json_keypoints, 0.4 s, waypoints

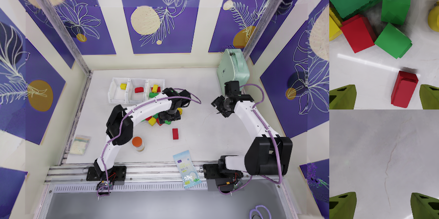R 317 -314 124, 41 -1 -91, -66 -69 -29, 51. L 264 -27 91, 8 7 -99, 25 -97 -5, 59. Camera -112 -8 853, 51 0 -86, -2 -100 -1
{"right": {"points": [267.4, -313.6, 233.5, 340.3, -290.1, 134.6, 293.7, -338.8, 113.8]}, "left": {"points": [254.6, -36.2, 210.5, 273.7, -65.6, 89.1, 253.7, 11.1, 93.3]}}

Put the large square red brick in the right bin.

{"right": {"points": [267.5, -313.7, 233.4, 340.3, -290.3, 134.4, 293.7, -338.8, 113.7]}, "left": {"points": [229.0, -55.7, 204.0, 235.3, -91.6, 82.9, 226.5, -12.2, 85.3]}}
